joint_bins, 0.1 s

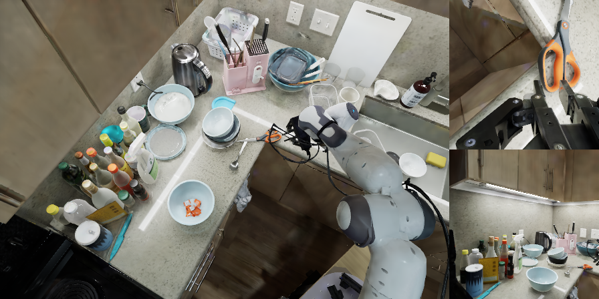R joints -46 45 8 -86 38 136 36, 636 -412 219, 46 27 -85, 88 -27 39, 24. Camera 317 216 1331, 36 -30 -89, -64 -77 0

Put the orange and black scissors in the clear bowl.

128 128 128 128 128 128 128 70
